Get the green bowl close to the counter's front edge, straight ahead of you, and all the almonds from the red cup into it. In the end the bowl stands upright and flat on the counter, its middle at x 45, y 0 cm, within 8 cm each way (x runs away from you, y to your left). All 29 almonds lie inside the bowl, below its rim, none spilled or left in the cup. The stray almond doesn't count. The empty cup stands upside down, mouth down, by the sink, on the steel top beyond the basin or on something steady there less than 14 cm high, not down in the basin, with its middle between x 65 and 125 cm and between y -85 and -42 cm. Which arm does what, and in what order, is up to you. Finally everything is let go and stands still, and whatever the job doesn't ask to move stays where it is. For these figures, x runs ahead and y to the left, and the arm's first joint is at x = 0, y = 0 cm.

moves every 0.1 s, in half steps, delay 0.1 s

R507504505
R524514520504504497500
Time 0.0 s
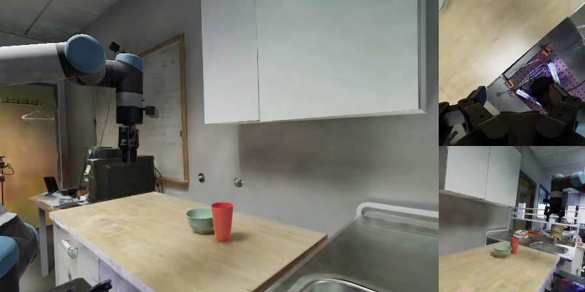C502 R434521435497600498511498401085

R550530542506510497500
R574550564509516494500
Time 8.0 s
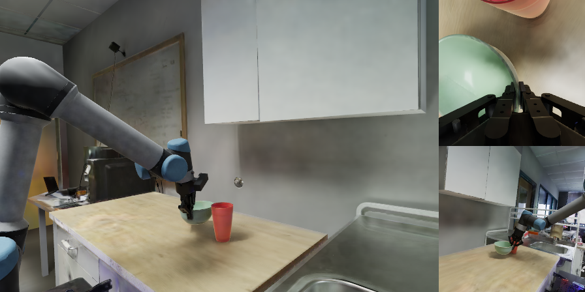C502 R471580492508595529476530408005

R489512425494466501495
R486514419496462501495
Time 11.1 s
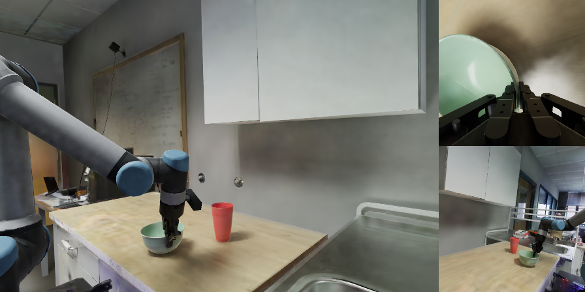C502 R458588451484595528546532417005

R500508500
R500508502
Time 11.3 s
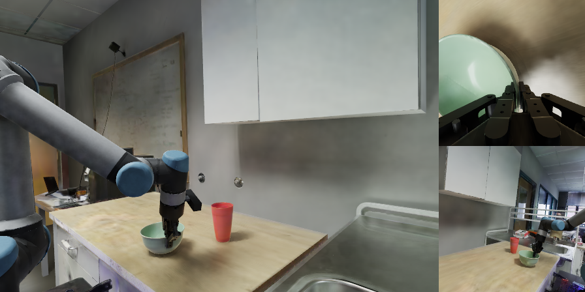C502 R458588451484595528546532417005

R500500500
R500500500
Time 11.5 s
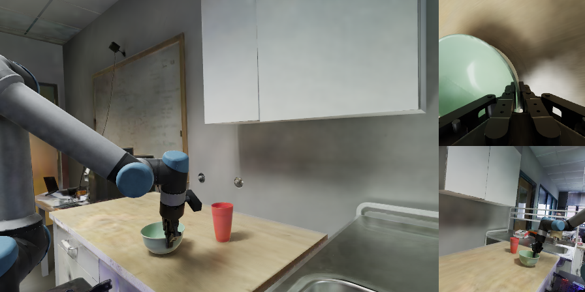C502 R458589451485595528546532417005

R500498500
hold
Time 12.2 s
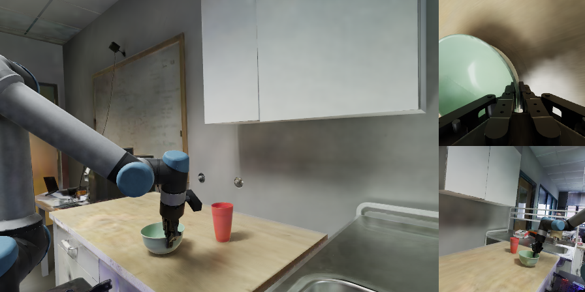C502 R458589451484595528546532417012

R503486495500500500540
R506462489500500498540
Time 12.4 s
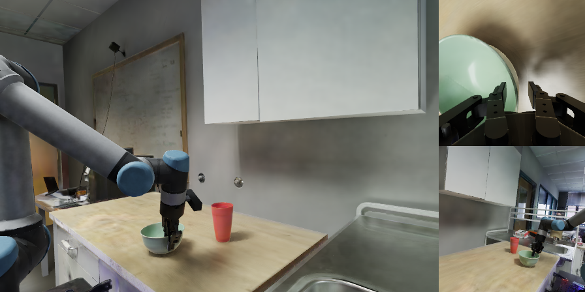C502 R458588451484595528546532417037

R511442482500500498540
R512438490516492497530
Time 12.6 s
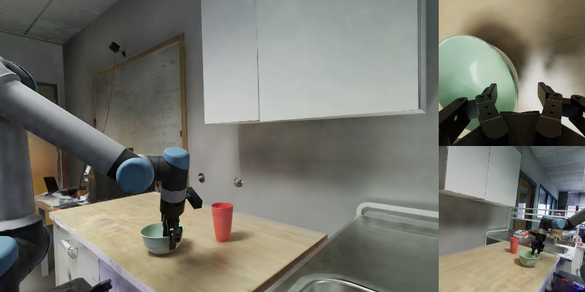C502 R458585450484595528546532417062

R514450498530484497517
R516458507540480497500
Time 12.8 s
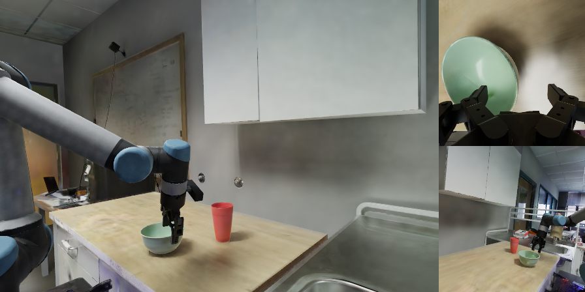C502 R459579449484593532548536420083

R518460509540480495500
R520462513540480495500
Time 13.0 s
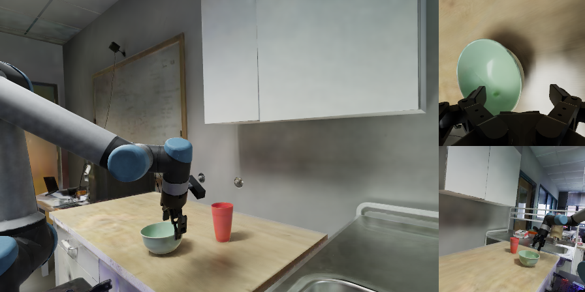C502 R461576450482589543553545428085

R524464512542478495500
R526466512540478497500
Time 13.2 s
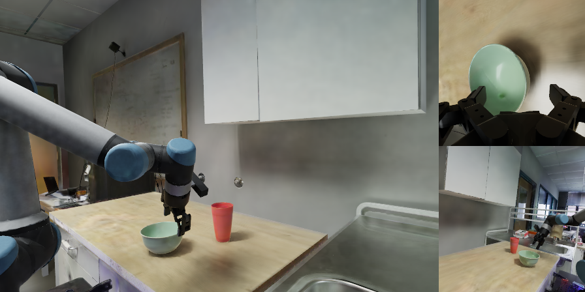C502 R462572451480583552558553438085

R526466512542478497500
R522468512540480497500
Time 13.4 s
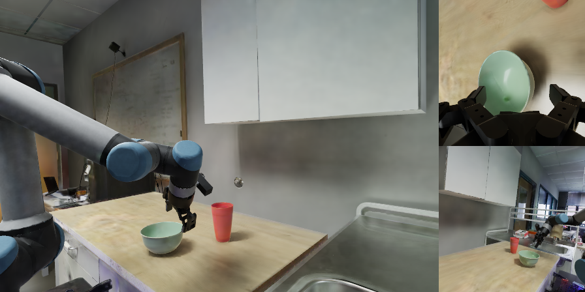C502 R465569452477576561563560450085

R522470510540480495500
R522474508540480495500
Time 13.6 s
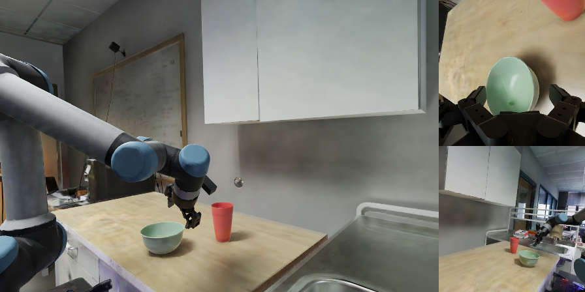C502 R467566454473567569566565463085

R522474508540478495500
R519476507542478497500
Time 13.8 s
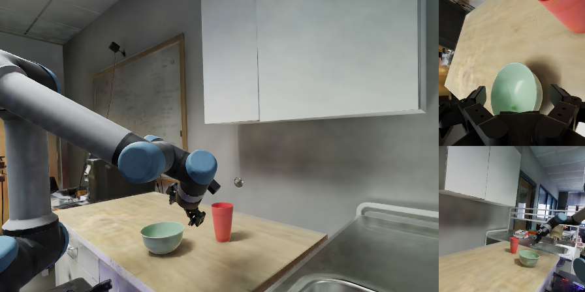C502 R468564454469559575569568475085

R517476507540480497500
R515478505542480497500
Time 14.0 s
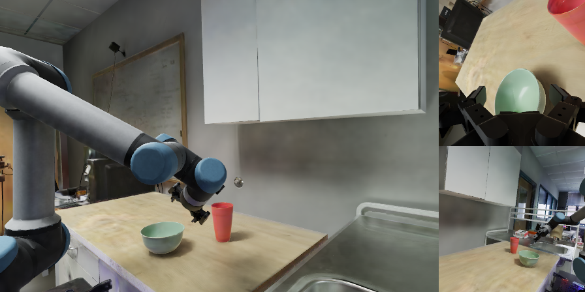C502 R470562455464549580571570489085

R515480505540480495500
R511488502526486496500
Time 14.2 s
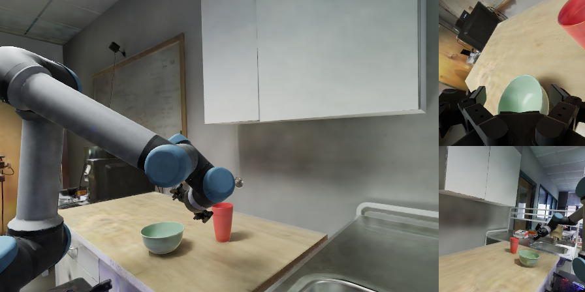C502 R471560456459538583572569503085

R506496501510496498500
hold
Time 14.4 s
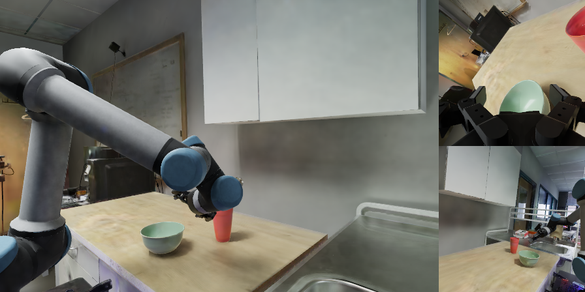C502 R472559456456533584572568511085

hold
hold
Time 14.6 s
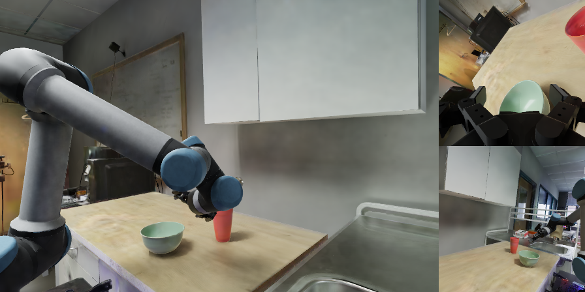C502 R472559456457532584572568511085

hold
R500498502502500500500
R501496508508502497500
R503492518515506493500
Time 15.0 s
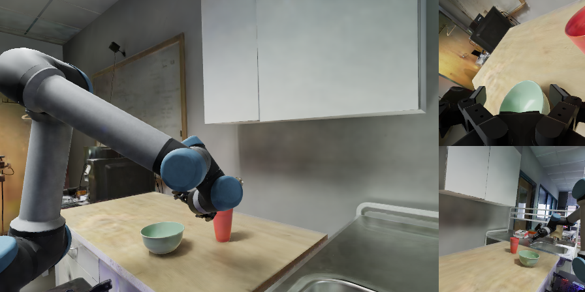C502 R472559456457532584573568512085

R505488528522508488500
R508486535528512485500
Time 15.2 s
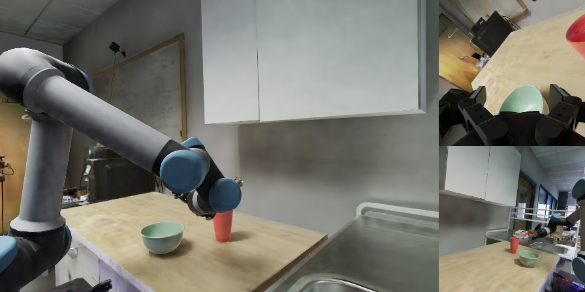C502 R473558458459528587575565513085

R511484539531516482500
R517486540533522480500
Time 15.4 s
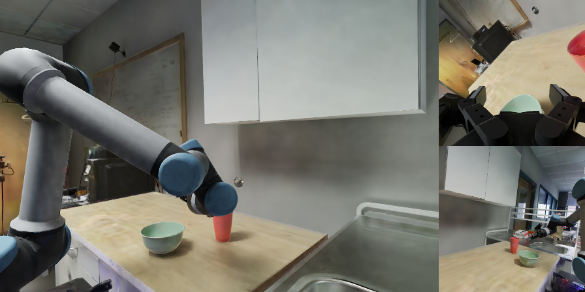C502 R474556461464522591578560516085

R523488539532526476500
R529492536530532473500
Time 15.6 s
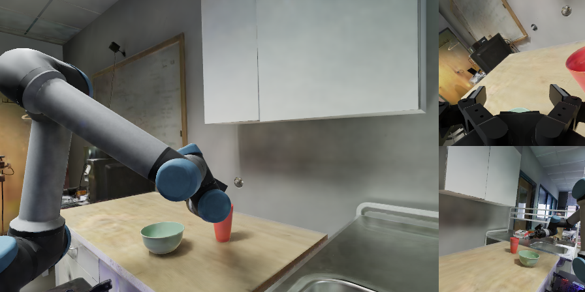C502 R475555465472515595584553516085

R534496531527536471500
R539502524521538470500
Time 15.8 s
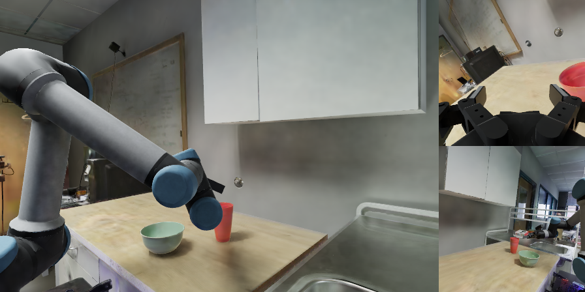C502 R478554468484508598589543512085

R542510517517540469500
R541518511509542470500
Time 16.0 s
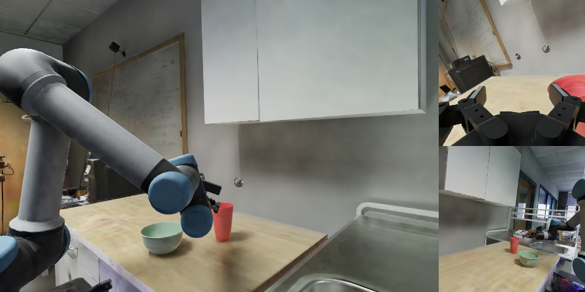C502 R482554470496502600594534503085

R541522503505542469500
R540528497497540470500
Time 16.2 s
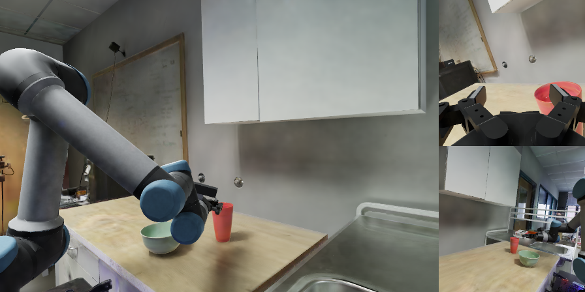C502 R486556471510499599596525491085

R535532492494536475500
R531534489490534477500
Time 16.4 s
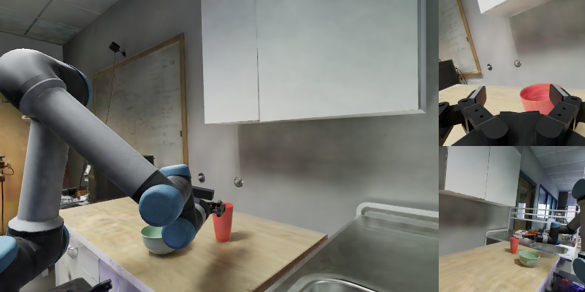C502 R490558470523498597596515478085

R524534486489530482500
R518530487489524486500
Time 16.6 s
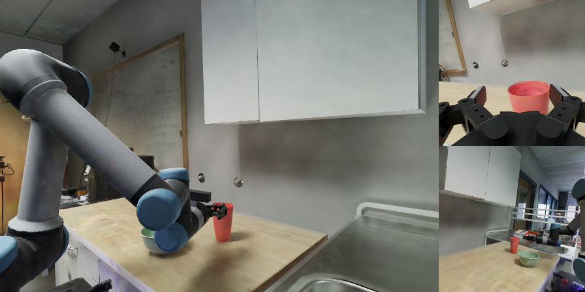C502 R493561469533499594594508467085

R510524490490516492500
R505516493493510495500
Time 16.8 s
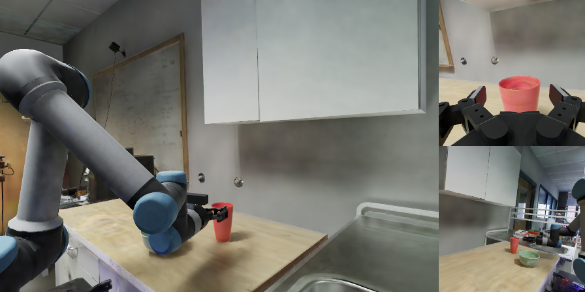C502 R495563467540501592592502460085

R500508498
R498504500
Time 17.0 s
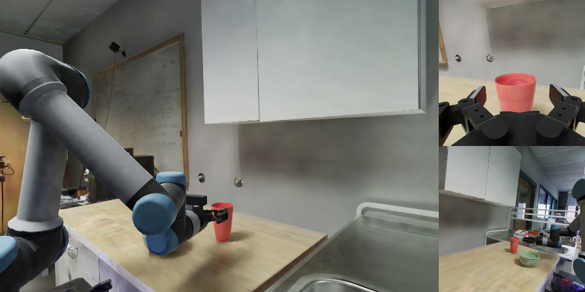C502 R495565467542502591591500458085

hold
hold
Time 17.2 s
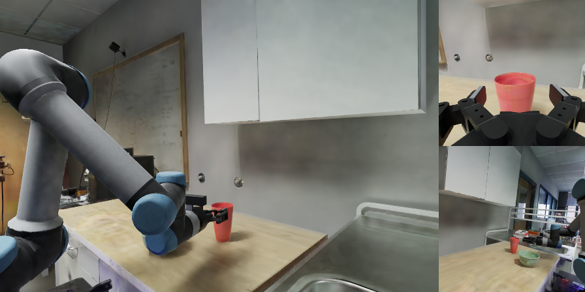C502 R495565467543502590590500457085

hold
R502510510
R505518517
R510522523
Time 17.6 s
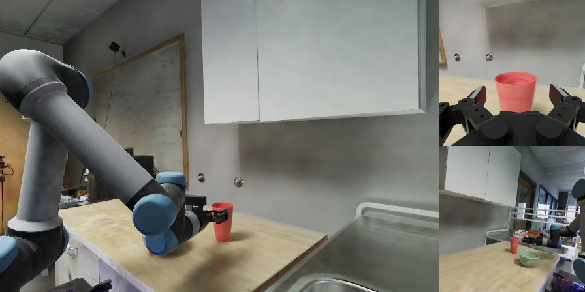C502 R495566468543502590590500457085

R512522522500498500500
R512520522
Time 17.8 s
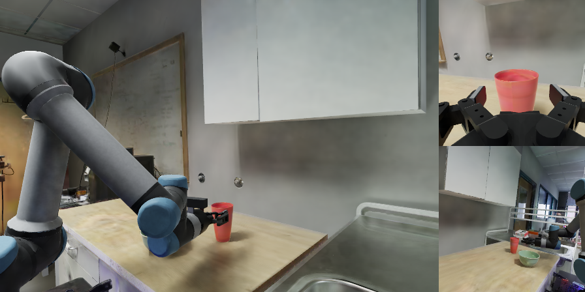C502 R496568470543502590590500457085

R510522523
R510522523
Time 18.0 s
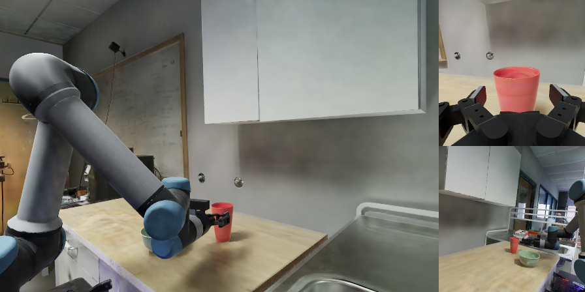C502 R497570472542502591591500458085

R512522522
R512522522
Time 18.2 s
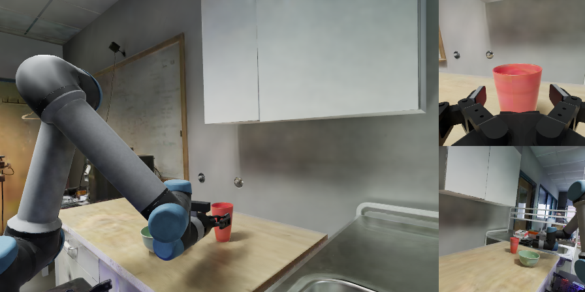C502 R498572474542503591591500458085

R511516518
R511518518502498500500
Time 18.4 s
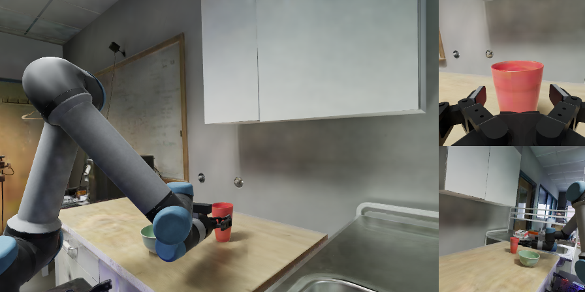C502 R498574476542503591591500458085

R511518518
R510520521
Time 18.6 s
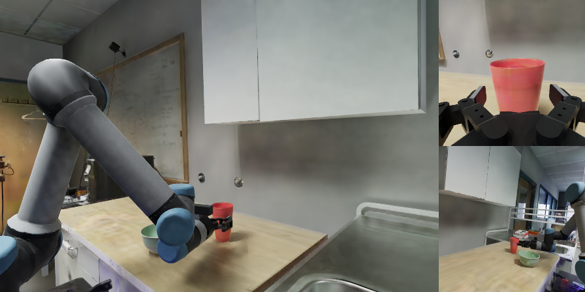C502 R499575477541502591591500459085

R509518519
R509514515
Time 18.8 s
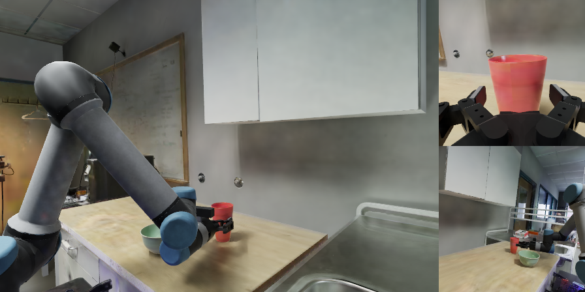C502 R500577479541502591591500459085

R509514515
R508512513
